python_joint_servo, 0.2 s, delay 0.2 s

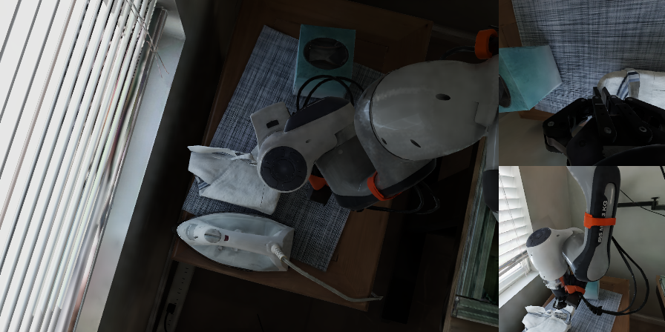R joints 9 28 -8 -138 -45 159 54, 460 -20 100, 0 -31 -95, 16 94 -30, 9. Camera 477 226 1343, 4 -14 -99, -97 -23 0
arm.servo_j([0.155, 0.481, -0.143, -2.400, -0.780, 2.771, 0.945])
arm.gripper.move(0.009)

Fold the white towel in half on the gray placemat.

arm.servo_j([0.183, 0.526, -0.157, -2.374, -0.791, 2.786, 1.005])
arm.gripper.move(0.000)
